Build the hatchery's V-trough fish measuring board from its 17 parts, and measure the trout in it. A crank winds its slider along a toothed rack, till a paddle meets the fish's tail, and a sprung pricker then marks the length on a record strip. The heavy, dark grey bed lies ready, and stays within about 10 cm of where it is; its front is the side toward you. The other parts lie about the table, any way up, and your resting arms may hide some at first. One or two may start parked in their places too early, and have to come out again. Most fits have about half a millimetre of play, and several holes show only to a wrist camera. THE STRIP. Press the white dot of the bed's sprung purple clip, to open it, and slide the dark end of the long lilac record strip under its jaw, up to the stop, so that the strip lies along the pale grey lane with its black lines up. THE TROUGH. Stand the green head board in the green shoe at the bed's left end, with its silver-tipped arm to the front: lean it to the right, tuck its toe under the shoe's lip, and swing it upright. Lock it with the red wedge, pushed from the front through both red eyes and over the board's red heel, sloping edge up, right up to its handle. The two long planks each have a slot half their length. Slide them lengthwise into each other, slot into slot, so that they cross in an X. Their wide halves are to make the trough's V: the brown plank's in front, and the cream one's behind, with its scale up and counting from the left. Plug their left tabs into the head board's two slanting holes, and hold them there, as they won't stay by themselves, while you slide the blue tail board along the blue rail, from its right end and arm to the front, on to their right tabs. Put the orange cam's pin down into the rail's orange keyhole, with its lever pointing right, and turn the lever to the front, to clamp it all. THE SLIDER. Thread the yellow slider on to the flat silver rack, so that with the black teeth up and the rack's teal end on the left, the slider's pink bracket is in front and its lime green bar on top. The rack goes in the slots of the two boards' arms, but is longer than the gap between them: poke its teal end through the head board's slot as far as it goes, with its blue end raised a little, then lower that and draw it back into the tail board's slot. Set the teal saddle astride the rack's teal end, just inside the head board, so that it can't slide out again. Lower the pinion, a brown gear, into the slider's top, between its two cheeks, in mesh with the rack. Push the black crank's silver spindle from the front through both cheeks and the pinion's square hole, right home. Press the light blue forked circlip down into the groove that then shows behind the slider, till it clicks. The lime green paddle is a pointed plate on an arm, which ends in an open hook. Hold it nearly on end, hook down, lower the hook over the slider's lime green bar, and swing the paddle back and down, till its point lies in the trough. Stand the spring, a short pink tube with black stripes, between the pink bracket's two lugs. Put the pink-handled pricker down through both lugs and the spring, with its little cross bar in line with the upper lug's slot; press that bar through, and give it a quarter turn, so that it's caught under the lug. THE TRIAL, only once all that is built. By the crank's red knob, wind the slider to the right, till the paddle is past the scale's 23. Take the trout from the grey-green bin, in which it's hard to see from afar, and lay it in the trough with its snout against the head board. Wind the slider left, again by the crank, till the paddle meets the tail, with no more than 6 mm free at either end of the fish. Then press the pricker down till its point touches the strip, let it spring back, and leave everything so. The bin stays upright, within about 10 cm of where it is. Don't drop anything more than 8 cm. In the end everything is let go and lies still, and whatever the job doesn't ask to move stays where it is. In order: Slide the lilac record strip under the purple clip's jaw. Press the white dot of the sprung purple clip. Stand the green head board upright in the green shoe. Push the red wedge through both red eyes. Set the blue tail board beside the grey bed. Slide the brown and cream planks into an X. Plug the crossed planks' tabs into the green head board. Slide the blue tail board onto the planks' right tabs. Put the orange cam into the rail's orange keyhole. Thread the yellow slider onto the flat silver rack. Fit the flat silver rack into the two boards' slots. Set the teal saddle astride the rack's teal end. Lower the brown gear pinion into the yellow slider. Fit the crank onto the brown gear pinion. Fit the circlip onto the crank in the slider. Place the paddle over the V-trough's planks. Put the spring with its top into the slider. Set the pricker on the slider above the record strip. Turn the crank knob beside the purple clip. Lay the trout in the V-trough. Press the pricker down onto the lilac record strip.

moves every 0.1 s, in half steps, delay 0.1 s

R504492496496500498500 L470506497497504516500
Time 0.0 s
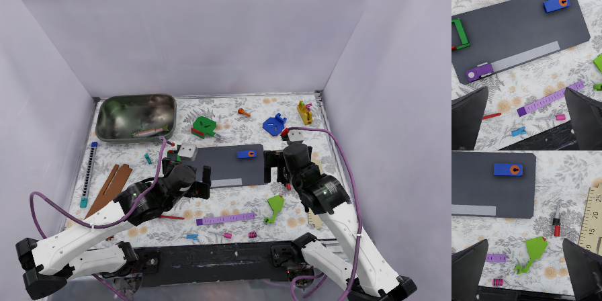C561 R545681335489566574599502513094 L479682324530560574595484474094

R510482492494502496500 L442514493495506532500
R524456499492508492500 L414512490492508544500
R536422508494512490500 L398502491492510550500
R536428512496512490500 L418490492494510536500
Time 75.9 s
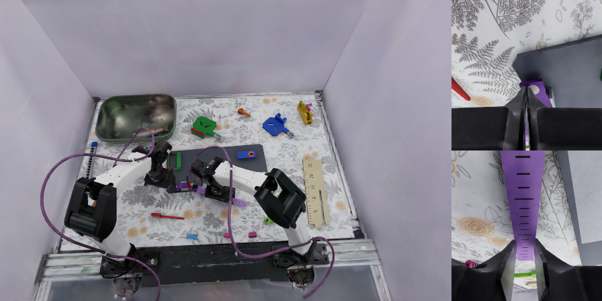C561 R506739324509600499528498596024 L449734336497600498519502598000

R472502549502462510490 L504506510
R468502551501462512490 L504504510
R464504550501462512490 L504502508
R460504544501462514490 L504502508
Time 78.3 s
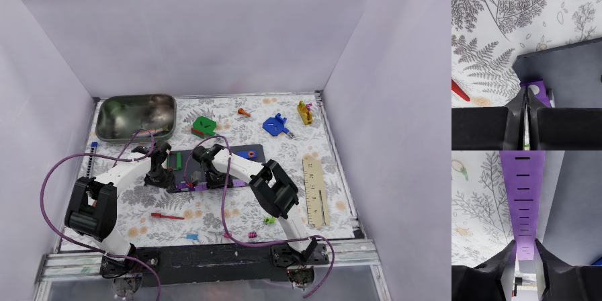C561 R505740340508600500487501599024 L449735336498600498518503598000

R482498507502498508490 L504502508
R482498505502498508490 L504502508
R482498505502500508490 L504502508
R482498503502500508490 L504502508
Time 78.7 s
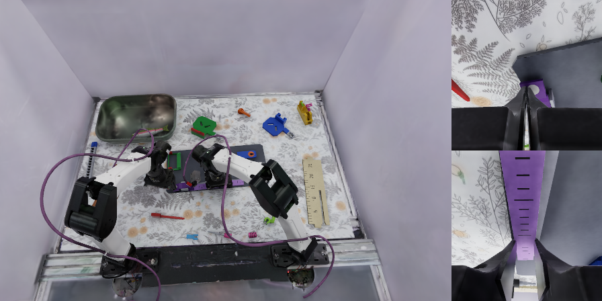C561 R505740340507600501486500599024 L449735336498600498518503598000

R482498503502500508490 L504502508
R484498503502500508490 L504502508
R484498505502502508490 L504502508
R486498505502502508490 L504502508
R486500503502502508490 L504502508
R484498503502502508490 L504502508
R486500503502500506490 L504502508
R486500505502500506490 L504502508
R486500505502500506490 L504502508
R486500505502500506490 L504502508
R488498505502500506490 L504502508
R488500505502500506490 L504502508
R488500505504500506490 L504502508
R488500505504500506490 L504502508
R488500505504500506490 L504502508
R488500505504500506490 L504502508
R494498502504500502490 L504502508
R500498496504502496490 L504502508
R506496494504502494490 L504502508
R510496492506502492490 L504502508
R510496492506502492490 L504502508
R514496497504502490490 L504502508
R518496499504502490490 L504502508
R518496503504502490490 L504502508
R516498509506504490490 L504502508
R516496509506504490490 L504502508
R516496507504502490490 L504502508
R516498507504502490490 L504502508
R516498507504502490490 L504502508
R516498507504502490490 L504502508
R516498505504502490490 L504502508
R516498505504502490490 L504502508
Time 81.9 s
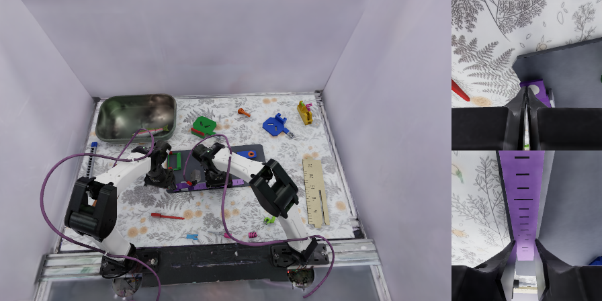C561 R505739341506600501486500599024 L449735336498600498518503598000

R516498503504502490490 L504502508
R516500501502502490490 L504502508
R516502497500502490490 L504502508
R522504491499502488490 L504502508
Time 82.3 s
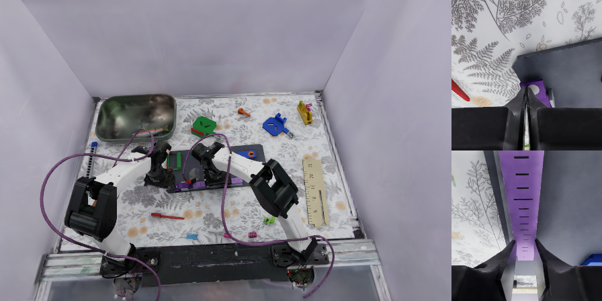C561 R503739342505600504487497599024 L449735336498600498518503598000

R528502491497502488490 L504502508
R529502489497500488490 L504502508
R529502489497500488490 L504502508
R529504483495502486490 L504502508
R529504477493506484490 L504502508
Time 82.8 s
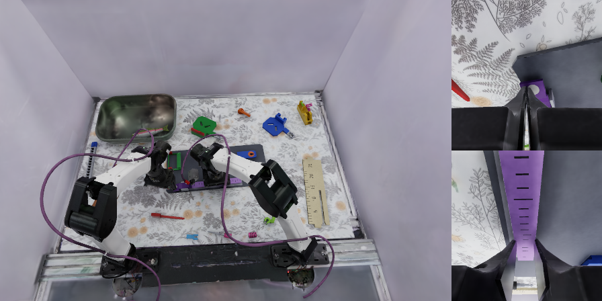C561 R503739342505600504487497599024 L449735336498600498518503598000

R525506477493506486490 L504502508
R515508479493504488490 L504502508
R507506482494502492490 L504502508
R507506486494500492490 L504502508
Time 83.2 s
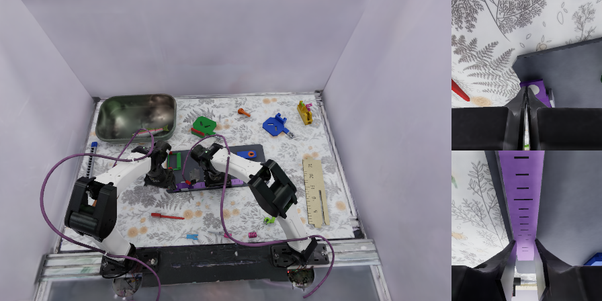C561 R504739341508600503490498599024 L449735336498600498518503598000

R507504488494500492490 L504502508
R506504490496498494490 L504502508
R506504490496498494490 L504502508
R506504490496498494490 L504502508
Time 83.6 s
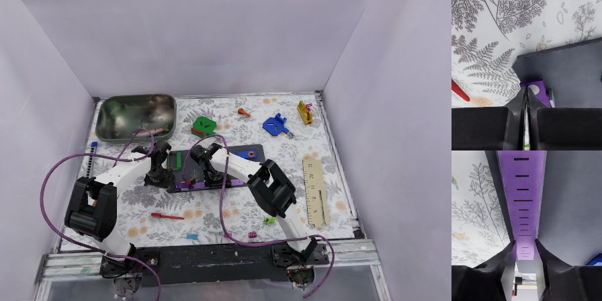C561 R504740341509600502491498600024 L449735336498600498518503598000

R506504490496498494490 L504502508
R506502490496498494490 L504502508
R506502490496498496490 L504502508
R506500492 L504502508
R506500492 L504502508
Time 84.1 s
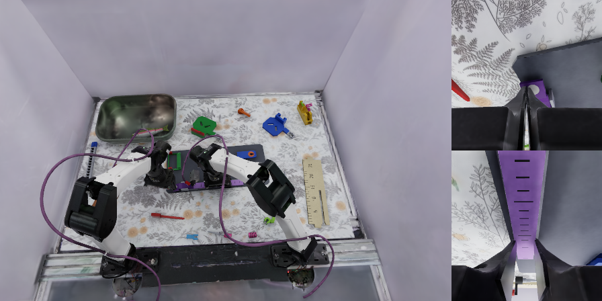C561 R504740341510599502491499600024 L449735336498600498518503598000

R506500492 L504502508
R506500492 L504502508
R506502492 L504502508
R506500494 L504502510
R504502494 L504502508
R504502494 L504502508
R504500494 L504502508
R504502496 L504502508
R502502496 L504502508
R502502496 L504502508
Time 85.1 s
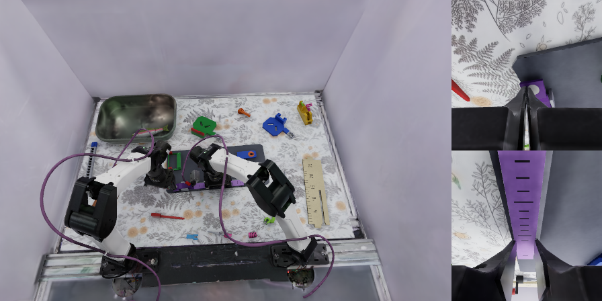C561 R505740340511599502491499600024 L449735336498600498518503598000

R502502496 L504502508
R502502496 L504502508
R502502496 L504502508
R502502496 L504502508
L504502508
L504502508
L504502508
R502502504 L504502508
R502500510502498502490 L504502508
R499500514 L504502508
R497500520506500504490 L504502508
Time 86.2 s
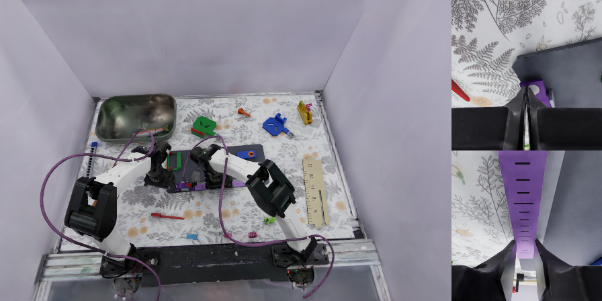C561 R506740339513599500489501599024 L449735336498600498518503598000

R493498516506500504490 L504502508
R489498512506500504490 L504502508
R485498511506500504490 L504502508
R485498513506502504490 L504502508
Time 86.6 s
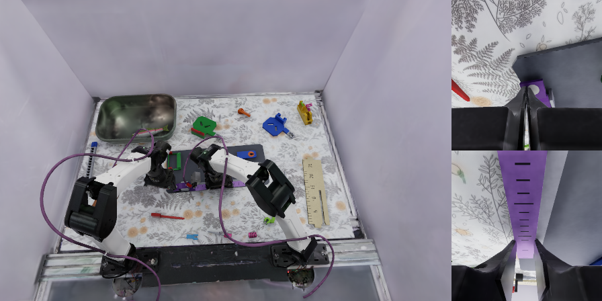C561 R506740339513599500488502599024 L449735336498600498518503598000

R481500511506502504490 L504502508
R477500511504502504490 L504502508
R473500511506502506490 L504502508
R467500511506502506490 L504502508
R469500511506502506490 L504502508
R469500513506502508490 L504502508
R471500515506504508490 L504502508
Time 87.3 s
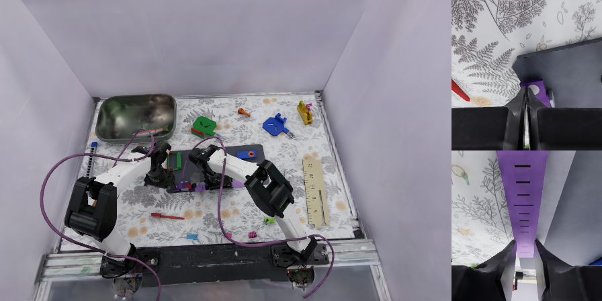C561 R506740339515599500487502599024 L449735336498600498518503598000

R471500517508504510490 L504502508
R471500517508504510490 L504502508
R473500517508504510490 L504502508
R473500517508504510490 L504502508
R475500515508504510490 L504502508
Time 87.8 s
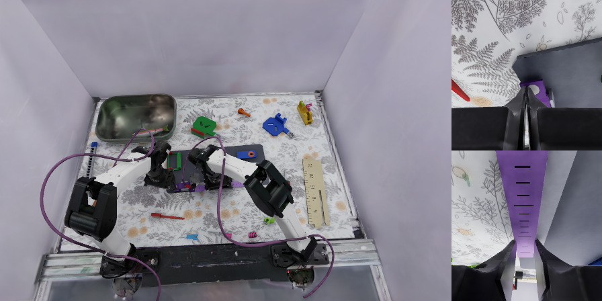C561 R505740339516599500487502599024 L449735336498600498518503598000

R479498513506504508490 L504502508
R481500513506502508490 L504502508
R481498513506502508490 L504502508
R481500513506502508490 L504502508
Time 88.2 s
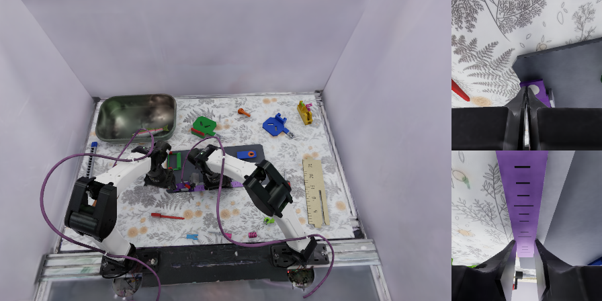C561 R505740339516599500487502599024 L449735336498600498518503598000

R481498513506502508490 L504502508
R481498511506502508490 L504502508
R483500511506502508490 L504502508
R483500511506502508490 L504502508
R483500511506502508490 L504502508
R483500511506502508490 L504502508
R483500511506502508490 L504502508
R483500511506502508490 L504502508
R483500511506502508490 L504502508
R483500511506502508490 L504502508
R483500511504502508490 L504502508
R484500509504502508490 L504502508
R484500509504502508490 L504502508
R484500509504502508490 L504502508
R493498514506502506490 L504502508
R501496518506500504490 L504502508
R509496518506500502490 L504502508
R517494515506500500490 L504502508
R519492513504494498490 L504502508
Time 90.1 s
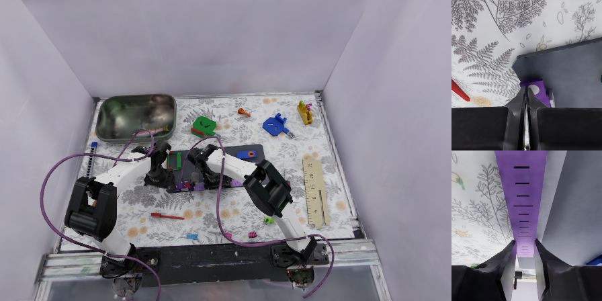C561 R505740340516599501488501599024 L449735336498600498518503598000

R525492515502490496490 L504502508
R523492521500482496490 L504502508
R521492527500476494490 L504502508
R520492535498470494490 L504502508
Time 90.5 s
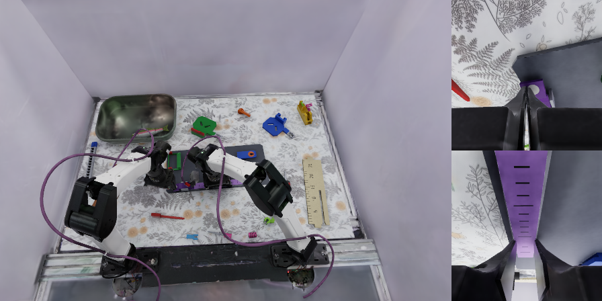C561 R504740342515599504487498599024 L449735336498600498518503598000

R522492537496466492490 L504502508
R535494526495474486490 L504502508
R537494522495476486490 L504502508
R537494520495478484490 L504502508
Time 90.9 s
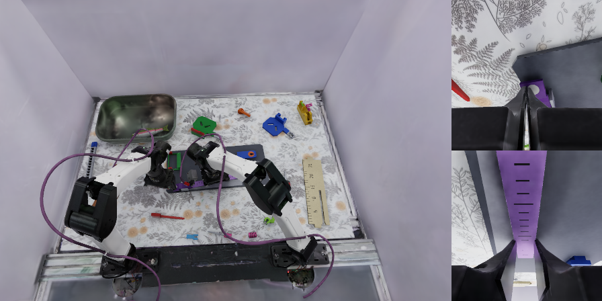C561 R502740347511599507475496597024 L449735336498600498518503598000

R535494522495478484490 L504502508
R537494516495482484490 L504502508
R537494514495486484490 L504502508
R537494514495488486490 L504502508
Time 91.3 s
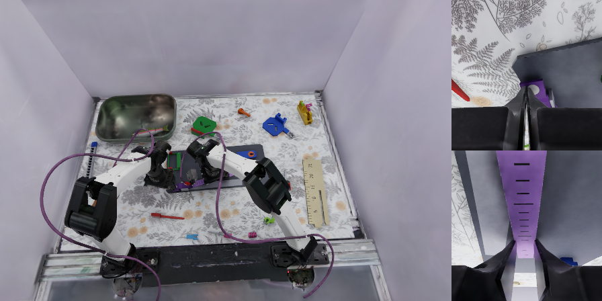C561 R502740349510599508468496595024 L449735336499600498518503598000

R535494516497486486490 L504502508
R535494514497488486490 L504502508
R538494510497492486490 L504502508
R538494508497494486490 L504502508
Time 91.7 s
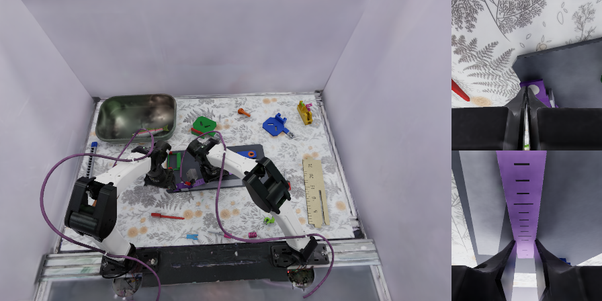C561 R501740351510599508464496593024 L449735336499600498518503598000

R538494504495496486490 L504502508
R540494504495496486490 L504502508
R540494502497498486490 L504502508
R540494500497498486490 L504502508
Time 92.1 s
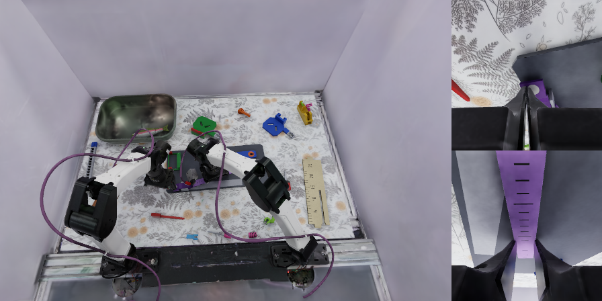C561 R501740352510599508462496592024 L449735336499600498518503598000

R540496500497500486490 L504502508
R538496500497500486490 L504502508
R536496496497500486490 L504502508
R530496493497502488490 L504502508
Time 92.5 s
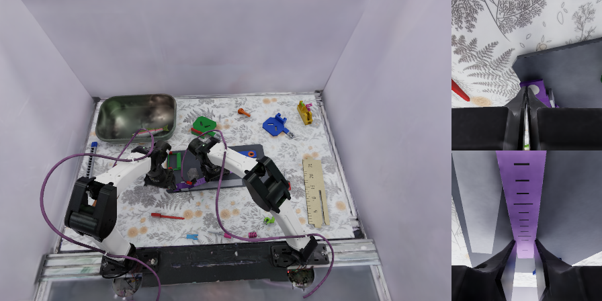C561 R502740353510599508461496592024 L449735336499600498518503598000

R522496491496502490490 L504502508
R513498483494500492490 L504502508
R503500478492496494490 L504502508
R501500478492496496490 L504502508
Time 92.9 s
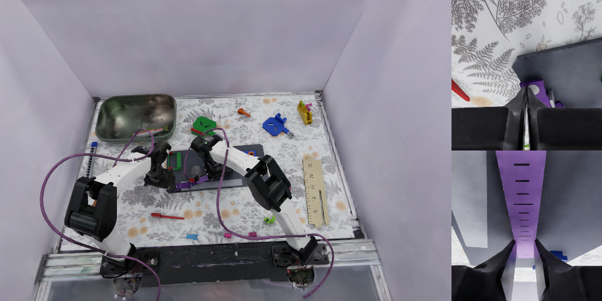C561 R505739355513599510464496593024 L449735336499600498518503598000

R503500482494496496490 L504502508
R499502484494496498490 L504502508
R497502488 L504502508
R496502492 L504502508
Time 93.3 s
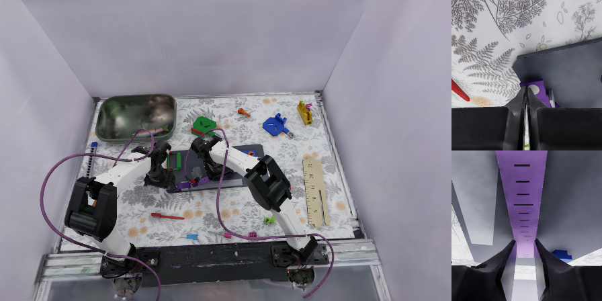C561 R506739353515598508463498593024 L449735336499600498518503598000

R496502498 L504502508
R498502498 L504502508
L504502508
L504502508
L504502508
R492502496 L504502508
R484504491500498504490 L504502508
R483504485 L504502508
R481504483 L504502508
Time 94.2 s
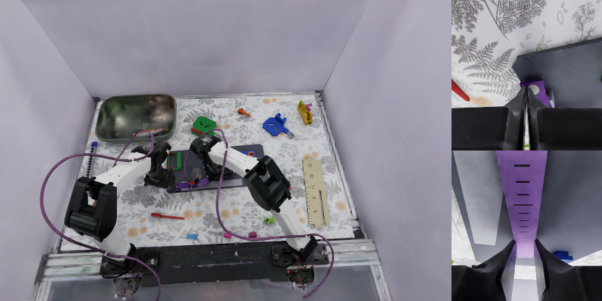C561 R506739352516598507462499593024 L449735336499600498518503598000

R483504487 L504502508
R484504493500502502490 L504502508
R484502497 L504502508
R484502501 L504502508
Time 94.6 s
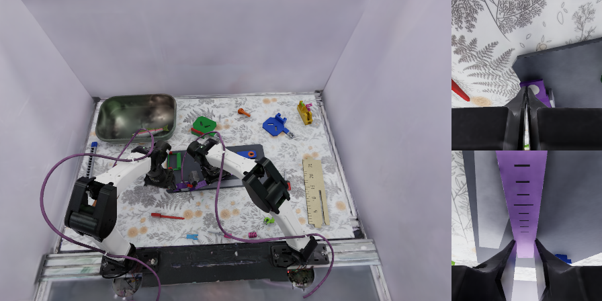C561 R503739350515599507460499591024 L449735336499600498518503598000

R486502509 L504502508
R491502516 L504502508
R495502520 L504502508
R493504524502506504490 L504502508
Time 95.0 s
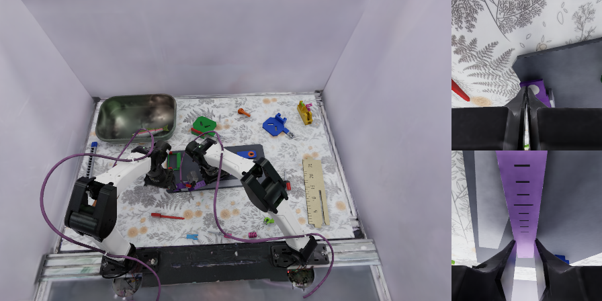C561 R502739350516598507459501591024 L449735336499600498518503598000

R489504516504510506490 L504502508
R488506507504516506490 L504502508
R490506498504522506490 L504502508
R490506490506528508490 L504502508
